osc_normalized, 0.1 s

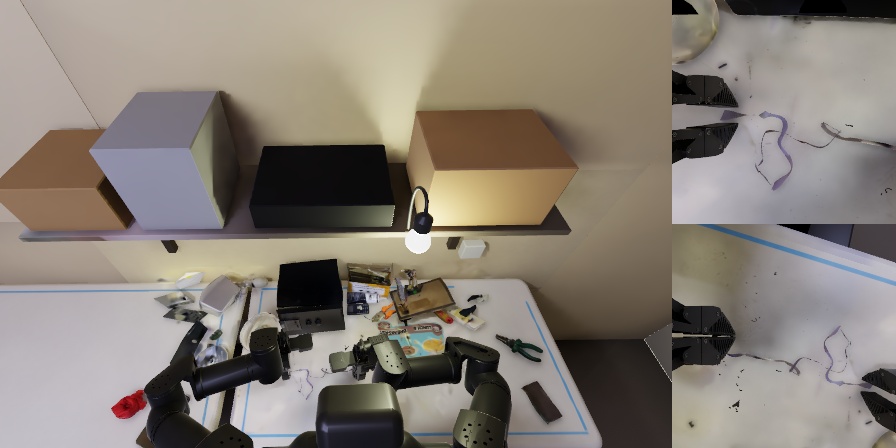R 309 -43 64, -2 14 -99, 97 22 1, 1. L 343 208 20, -1 0 -100, -99 -14 1, 21. Camera -59 29 1256, 67 -2 -75, -4 -100 -1

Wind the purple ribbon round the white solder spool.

[0.000, 0.000, 0.000, 0.000, 0.000, 0.000, 1.00, -0.002, 0.000, -0.012, 0.000, 0.000, 0.000, 0.63]
